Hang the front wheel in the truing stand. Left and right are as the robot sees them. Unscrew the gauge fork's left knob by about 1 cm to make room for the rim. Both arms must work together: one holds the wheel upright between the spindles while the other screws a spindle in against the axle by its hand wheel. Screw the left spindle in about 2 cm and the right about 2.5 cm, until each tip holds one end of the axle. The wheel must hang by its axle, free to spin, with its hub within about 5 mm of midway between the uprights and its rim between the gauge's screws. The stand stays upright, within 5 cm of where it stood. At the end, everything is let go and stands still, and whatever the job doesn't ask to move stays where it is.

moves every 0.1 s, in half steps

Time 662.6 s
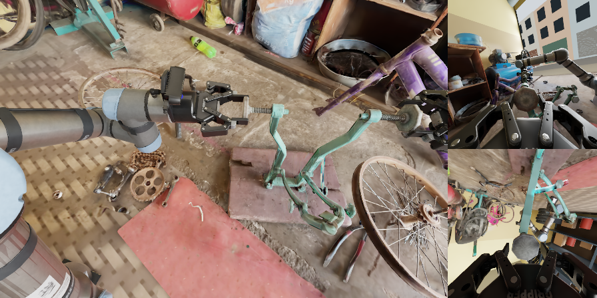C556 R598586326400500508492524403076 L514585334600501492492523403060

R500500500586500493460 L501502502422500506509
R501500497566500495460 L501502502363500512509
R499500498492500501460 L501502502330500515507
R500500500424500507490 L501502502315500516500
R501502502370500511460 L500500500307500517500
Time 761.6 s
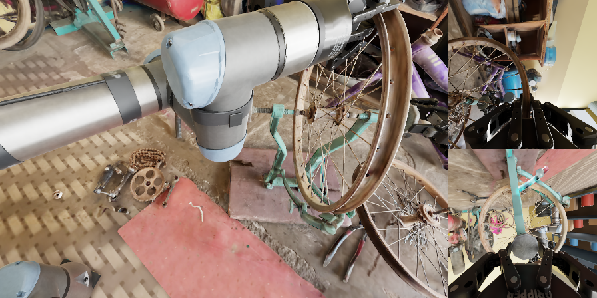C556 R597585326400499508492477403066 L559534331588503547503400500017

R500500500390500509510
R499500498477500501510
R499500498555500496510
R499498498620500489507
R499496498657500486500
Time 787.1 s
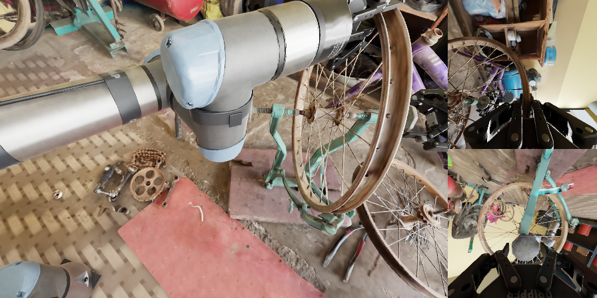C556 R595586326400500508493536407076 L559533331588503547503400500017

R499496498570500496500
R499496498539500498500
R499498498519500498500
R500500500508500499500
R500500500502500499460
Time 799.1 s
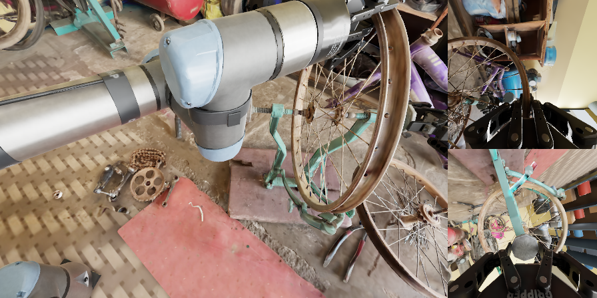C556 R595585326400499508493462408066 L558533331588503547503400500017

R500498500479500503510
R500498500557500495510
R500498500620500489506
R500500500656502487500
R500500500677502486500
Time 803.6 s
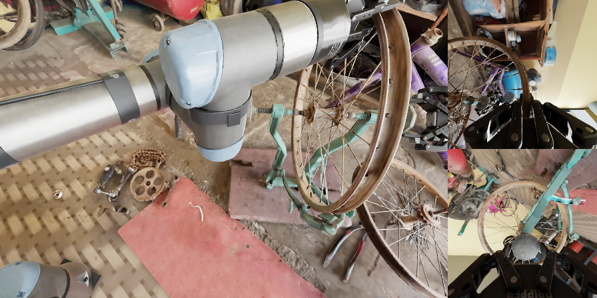C556 R595585326400500507494556417071 L558533331588503547503400500017

R500502500401500508490
R501502502359500512460
R501502502331500513460
R501502502315500516460
R499502503307500517490
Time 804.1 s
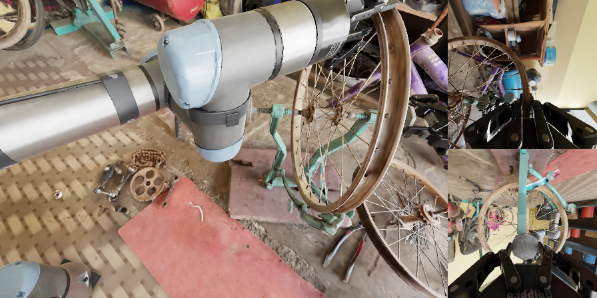C556 R595585326400500507493494400066 L558533331588503547503400500017

R498502501348500512514
R498502501392500508511
R498500501478500501511
R498500501559500494511
R500500500620500491506
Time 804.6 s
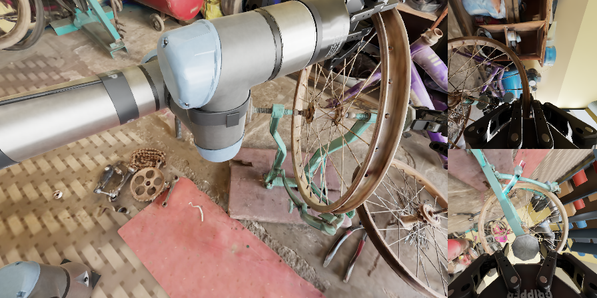C556 R594586326400500508493458409077 L558533331588503547503400500017

R500498500658500488500
R500498500677500486500
R500498500686500486500
R500500500641502488460
R500500500597500492460
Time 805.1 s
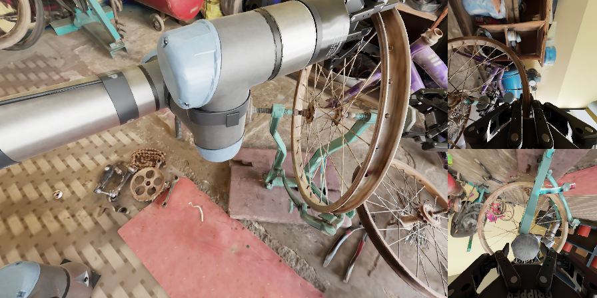C556 R594585326400500507493538408076 L558533331588503547503400500017

R500500500513500499460
R500500500435500507490
R500500500376500511460
R500500500338500514460
R500500500318500514460
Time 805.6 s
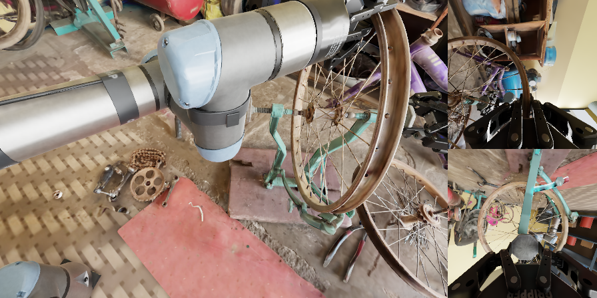C556 R594585326400500508492510401062 L558533331588503547503400500017

R500500500310500515490
R500500500352500512515
R500500500395500509515
R500500500479500503515
R500500500557500495515
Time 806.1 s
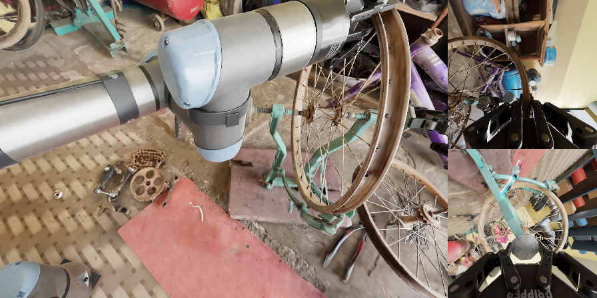C556 R594585326400499508494451413071 L558533331588503547503400500017

R500500500620500489510
R501500502657502486500
R500500500677500486500
R499496498685500484500
R500498500641500488460
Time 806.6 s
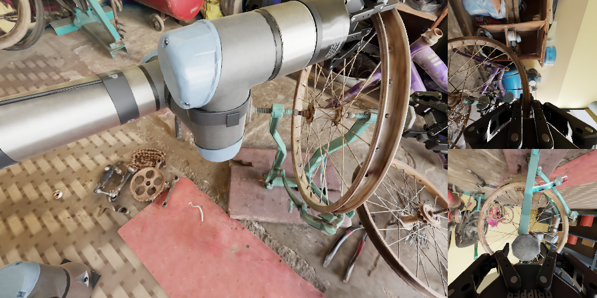C556 R594586326400500508493524403076 L558533331588503547503400500017

R499498498597500492460
R499498498511500500460
R499498498433500505490
R500498500374500511460
R500498500336500515460
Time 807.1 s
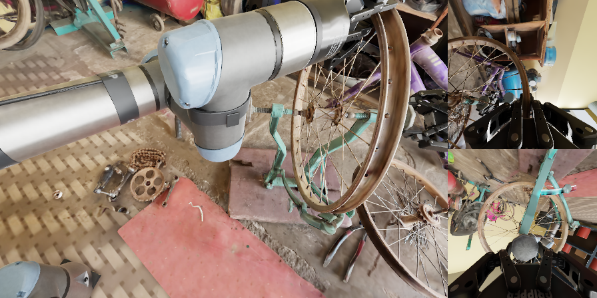C556 R594586326400500508493526404065 L558533331588503547503400500017

R500498500319500516460
R500498500310500515490
R500498500354500511514
R500498500398500507511
R500498500483500501511
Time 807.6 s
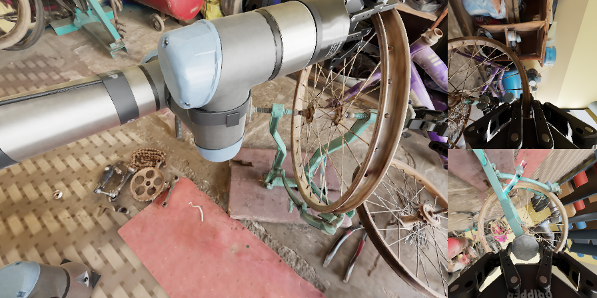C556 R594585326400499508493454411065 L558533331588503547503400500017

R500498500561500495511
R500498500620500491507
R500498500658500488500
R500498500677500486500
R500500500685502484500
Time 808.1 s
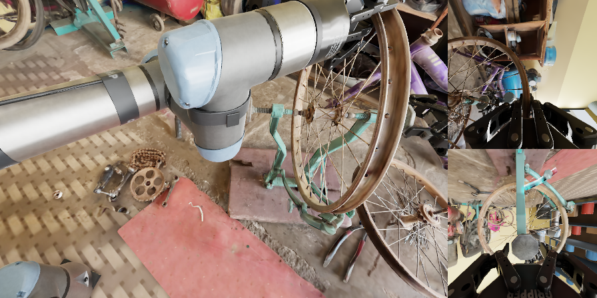C556 R594585326400500508492506400076 L558533331588503547503400500017

R500500500646502489500
R500500500603500492500
R500500500563500494500
R500500500531500497500
R500500500514500498500
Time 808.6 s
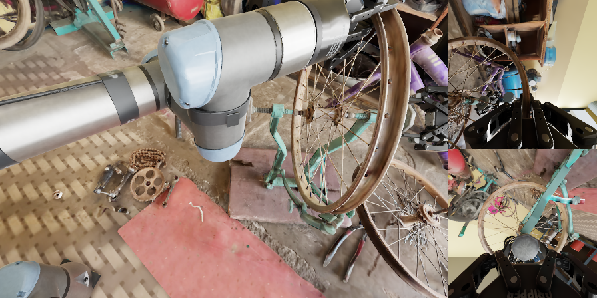C556 R594586326400500508494556417076 L558533331588503547503400500017

R499500498502500499460
R499498498496500500460 L500498500
R499498498447500504460
R499498498399500509490
R500498500357500512460
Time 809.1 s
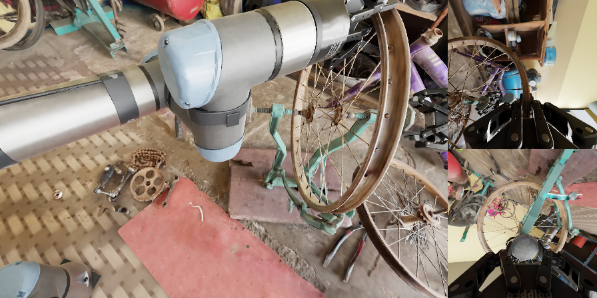C556 R594586326400500508493542409065 L558533331588503547504400500017

R500498500330500515460
R500498500317500515460
R500498500308500516490
R500498500354500511514
R500498500397500508512
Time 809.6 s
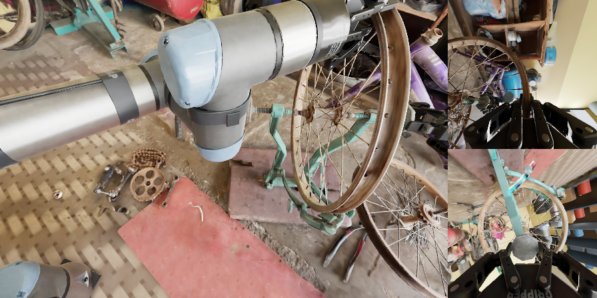C556 R594585326400499508493461408065 L558533331588503547504400500017

R500498500481500502512
R500498500559500496512
R500498500620500491508
R501498502658502488500
R501500502677502486500
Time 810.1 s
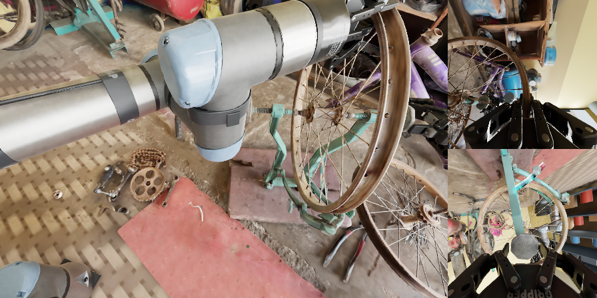C556 R594585326400499508493488401077 L558533331588503547504400500017

R501502502685502484500
R501502502641502488460
R501502502599500492460
R501502502513500499460
R501500502434500505490
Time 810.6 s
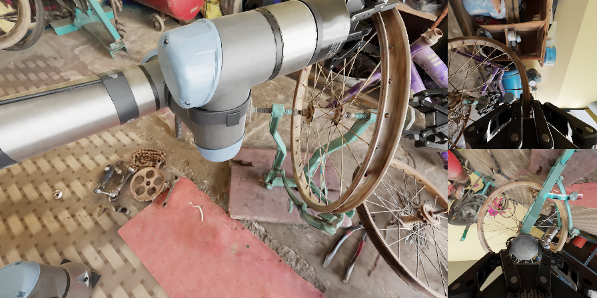C556 R594585326400500508493547412062 L558533331588503547503400500017

R501500502374500511460
R501500502338500514460
R500500500319500516460
R500500500310500515490
R500500500354500511515
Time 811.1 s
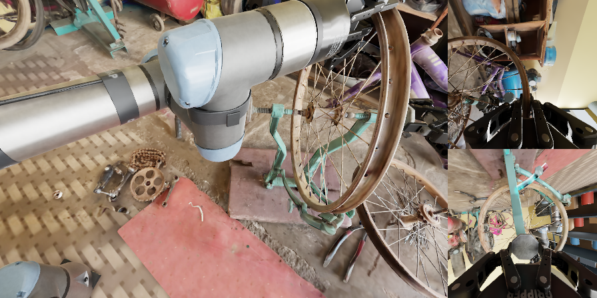C556 R594585326400499508493475404062 L558533331588503547503400500017

R500500500397500508515
R500500500483500501515
R500500500559500496515
R500500500620500491510
R500500500658500488500
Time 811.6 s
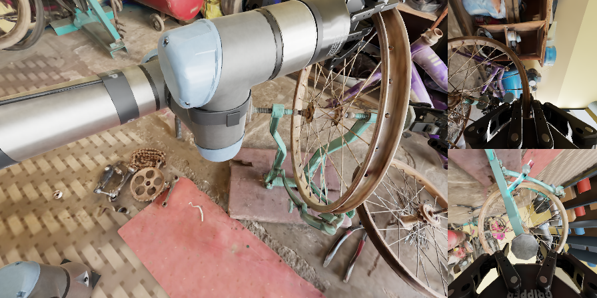C556 R594585326400499508493472404077 L558533331588503547503400500017

R501502502677500486500
R501502502685500484500
R501502502645500487500
R499502503603500492500
R500502500563500494500
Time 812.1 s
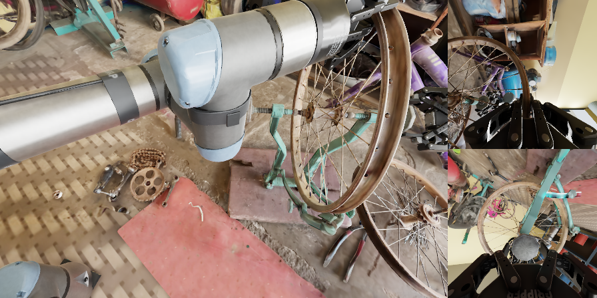C556 R594586326400500508493548413077 L558533331588503547503400500017

R500500500532500499500
R500500500515500500500
hold
hold
hold
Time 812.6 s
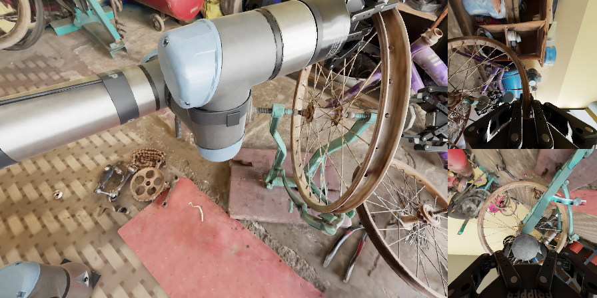C556 R594586326400500508494558419077 L558533331588503547503400500017

hold
hold
hold
hold
hold
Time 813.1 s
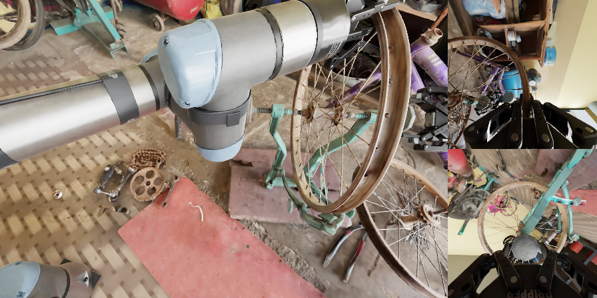C556 R594586326400500508494557418077 L558533331588503547503400500017

R500498500499500498511 L500500500500498500528
R500498500500500500511 L500500500500498500528
R499498498500500500511 L500500500500498500528
R499496498500500500511 L500500500500500500528
R499496498 L503506501498500501520
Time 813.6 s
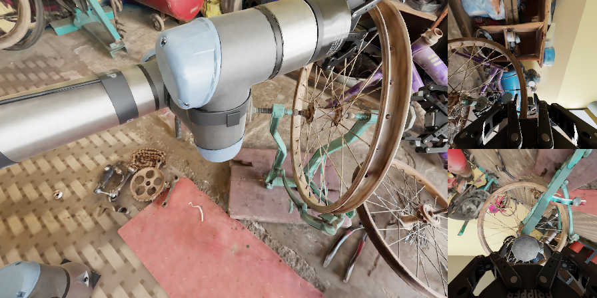C556 R594586326400500508494557418088 L558532331588502548503400500040

L505510502498500501505
L505510502
L505510502
L503508501
L501504502
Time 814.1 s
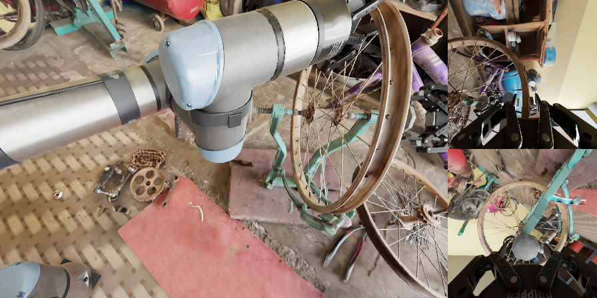C556 R594585326400500507494557418088 L558533331588503548503400500045

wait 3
R513502499492500501500 L489498494
R523502499483500501500 L477498488
R536502497475500502500 L468496481
R536504497472500501500 L466494482
R538502497472500501500 L463494481
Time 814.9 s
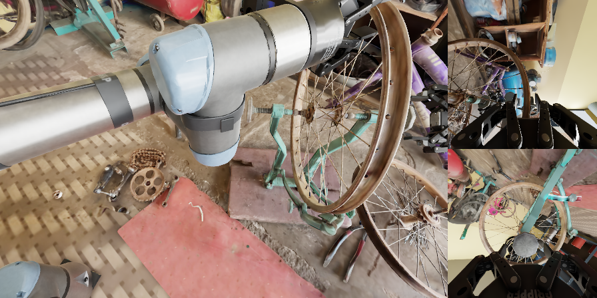C556 R597585326400500507493549413088 L555534329588503548503400501045

R536502497472500501500 L461492480
R539502498473500503500 L457492482
R539502498473500503500 L454492481
R534502498475500502500 L460492483
R532502499477500501500 L460490483
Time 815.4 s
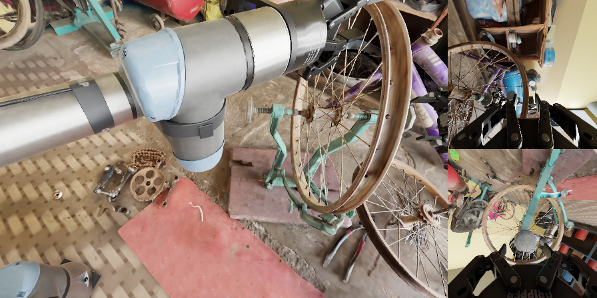C556 R602585325400500507493537407088 L550533327588503548503400501045

R531502497477500501500 L458490483
R531504497477500501500 L455490482
R531504497477500501500 L453488483
R531504497477500501500 L453488481
R528502499479500503500 L458490483
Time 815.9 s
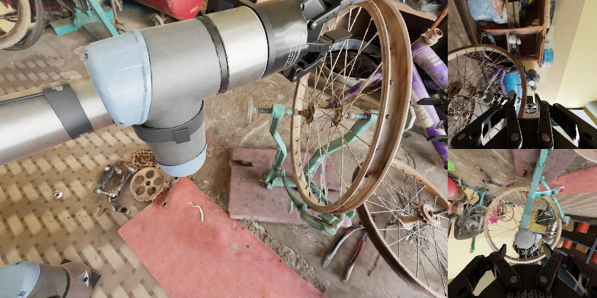C556 R607585325400500507493526404088 L543532324588503548503400501045

R522502499486500502500 L458490483
R513502501490500502500 L459490485
R509502500 L456490484
R504502500 L454488485
R504502500 L454488485
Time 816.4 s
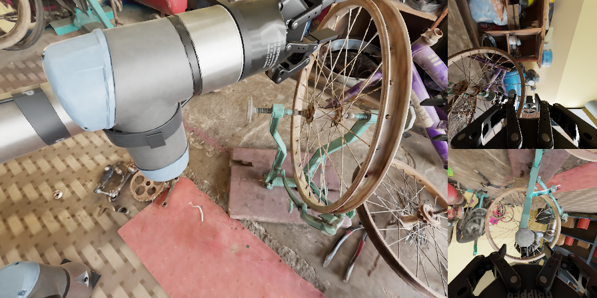C556 R609585325400500507493521402088 L537531322588503548503400501045

L456488484
L459490485
L461490486
L465492489
L469492489
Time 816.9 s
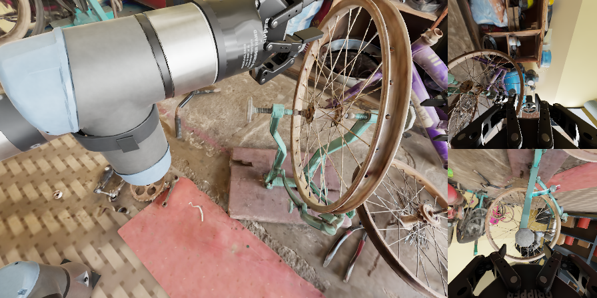C556 R609585325400499507493520402088 L531529320588503548503400501045

L472492490
L474492492
L476492491
L479494492
L482494493
